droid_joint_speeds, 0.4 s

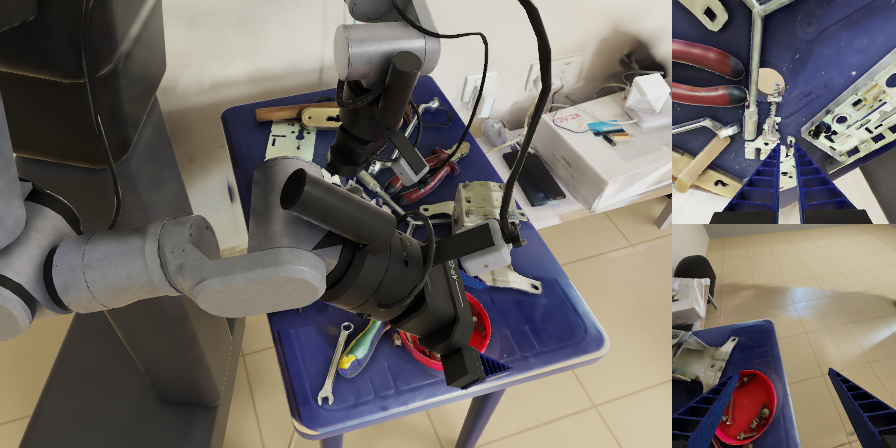R joints 2 -8 1 -120 -12 56 -95, 441 -218 161, 81 12 -58, 15 -99 1, 103. L joints -59 31 -74 -88 62 85 54, 267 106 49, -13 12 -99, -59 -81 -2, 17. Camera 283 -532 705, -4 64 -77, 100 6 0

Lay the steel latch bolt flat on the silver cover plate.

[0.00, 0.00, 0.00, 0.00, 0.00, 0.00, 0.00, 0.00, -0.08, -0.03, -0.03, 0.14, 0.07, 0.02, 0.34, 0.84]
